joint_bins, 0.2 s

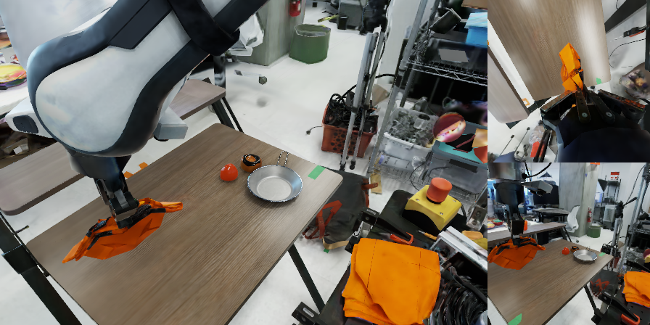R joints 12 33 12 -99 -11 132 -46, 624 254 196, 3 -1 -100, -97 25 -3, 10. Camera 254 406 586, 50 -60 -62, -77 -64 0

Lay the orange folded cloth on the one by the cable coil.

117 100 135 94 134 135 89 0
